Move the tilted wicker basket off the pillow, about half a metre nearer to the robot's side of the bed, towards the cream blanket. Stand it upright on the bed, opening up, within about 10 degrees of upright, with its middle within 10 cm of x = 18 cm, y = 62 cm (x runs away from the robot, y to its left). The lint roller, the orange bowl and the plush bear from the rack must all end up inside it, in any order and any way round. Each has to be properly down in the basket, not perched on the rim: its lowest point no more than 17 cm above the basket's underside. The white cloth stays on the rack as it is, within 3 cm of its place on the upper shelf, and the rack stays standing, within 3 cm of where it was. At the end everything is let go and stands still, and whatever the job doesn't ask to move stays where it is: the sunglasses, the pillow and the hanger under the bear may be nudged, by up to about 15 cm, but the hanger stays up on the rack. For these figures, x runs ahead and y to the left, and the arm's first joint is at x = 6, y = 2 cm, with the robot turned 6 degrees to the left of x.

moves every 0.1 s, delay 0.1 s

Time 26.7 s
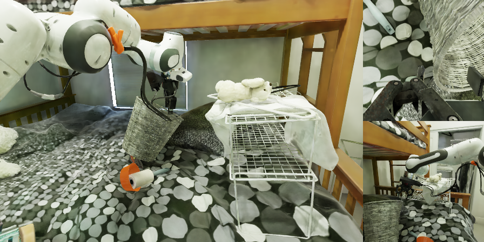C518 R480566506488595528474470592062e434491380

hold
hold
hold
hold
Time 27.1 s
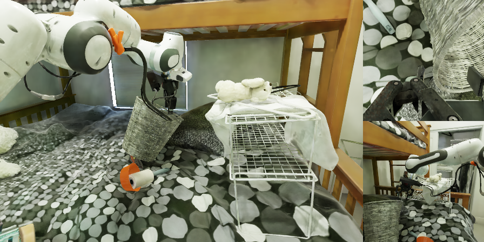C518 R480566506488595528473470591062e434491381

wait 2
R496510500498503500500
R492520501496505500500
R491527503496505501500
R491530505497505501500
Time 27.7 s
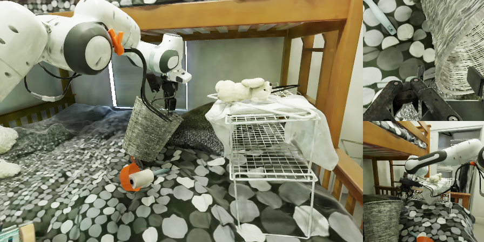C518 R480569506488596526474472592062e434492381

R496521504498504500500
R500517506500504500500
R502514507501504499500
R502513508502504499500
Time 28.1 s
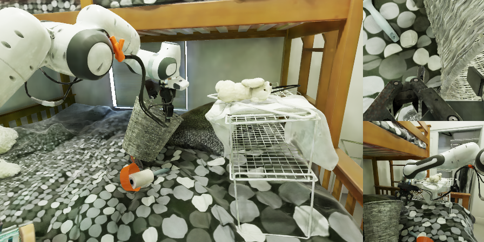C518 R477577506488597523475475594062e433495384

R502510507502503499500
R501509507502503499500
R501508507501503499500
R502508507501503499500
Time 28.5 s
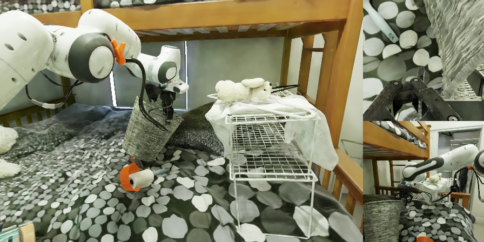C518 R477580507488597523475475593062e434497385

R502509508502503499500
R501510507502503500500
R502509507502503500500
R502506506502503499500
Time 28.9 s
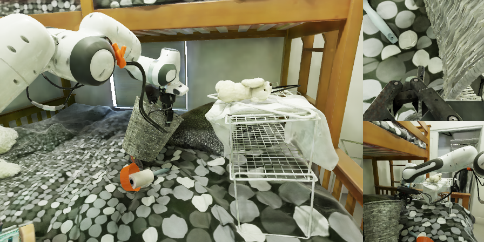C518 R477583507488597523475475594062e434498385

R502502506502503499500
R502500506502503499500
R502499505501503499500
R502500504501503499500
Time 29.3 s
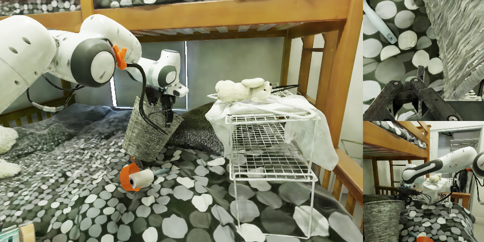C518 R477584508488597523475475593062e434499386

R502501503501503500500
R501501502
hold
hold
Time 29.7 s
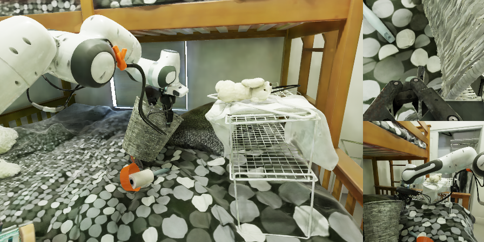C518 R477584509489596524477474594062e434499386

hold
hold
R500500500500500500460
R500500500500500500460
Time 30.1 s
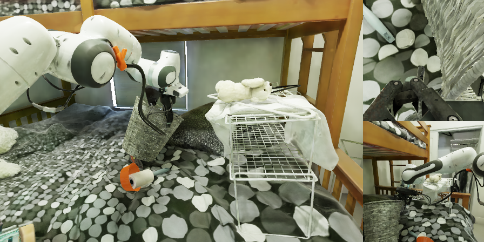C518 R477584509489596524478474594060e434500386

R500500500500500500460
R500500500500500500460
R500500500500500500462
R500500500500500500472
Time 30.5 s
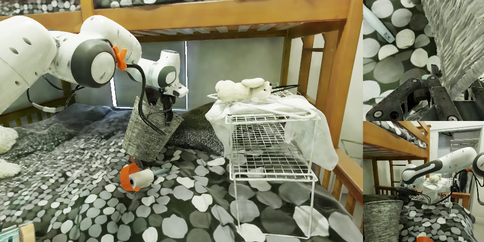C518 R477584509489596524478474594018e434500386

R500500500500500500482
R499499500500500500489
R499499500500500500489
R499499500500500500489
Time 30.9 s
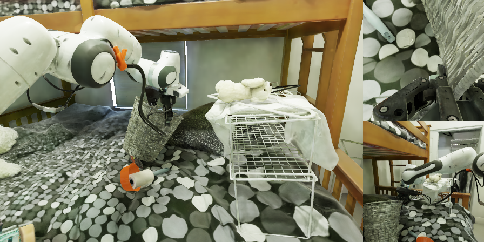C518 R477584509489596524478474594011e434499386

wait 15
R495488494
R492478488
R487468482
R483460475
R476457470500499500490
R471457466
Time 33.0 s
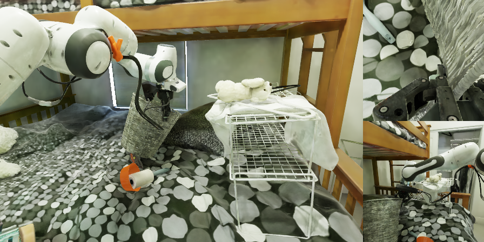C518 R474575507491597524477474594011e431491382

R461460464501499500490
R453463463501499500490
R449469464501499499490
R449472465
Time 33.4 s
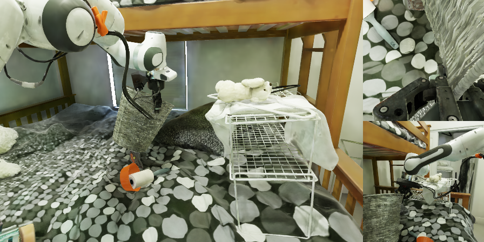C518 R463564501493597525474474593011e425478375

R457477468501500499490
R459478470502500499490
R461479472502499499490
R463480474
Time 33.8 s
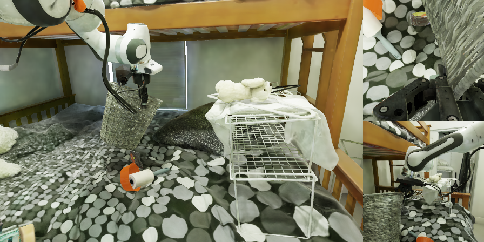C518 R452558496495597525473475593011e419469368

R473484479
R477486482502500500490
R481487485
R482488487
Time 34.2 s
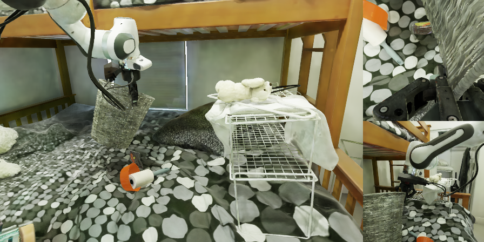C518 R444554491496597525471475592011e414463363

R483489489502500501490
R484489491
R486490492503500501490
R487490493
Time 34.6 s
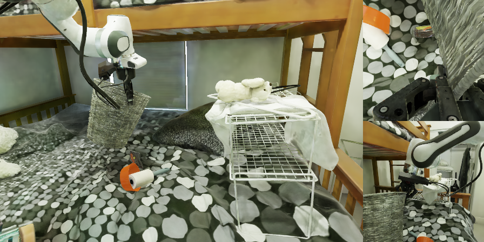C518 R440552489498597525470475592011e411460360

R488490493
R488490493
R490491494
R492492495
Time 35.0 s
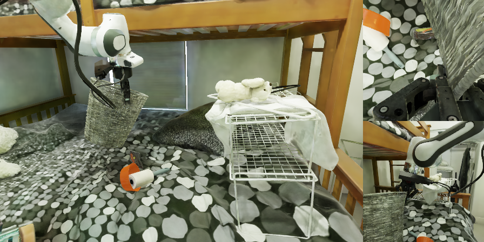C518 R437551487498597526470475592011e410459358

R494494496
R495495497
R496495498
R496495498
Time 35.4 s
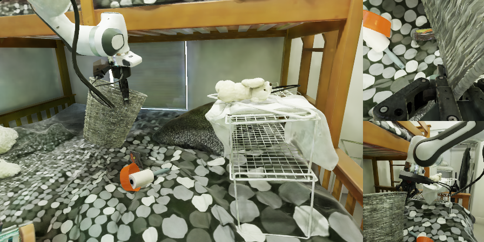C518 R437551487498597526470475592011e409459357

R497495498
R499496498
R500498498
hold
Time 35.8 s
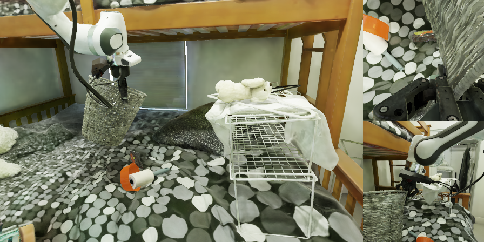C518 R435549487497596527472473592011e408458356

hold
hold
hold
hold
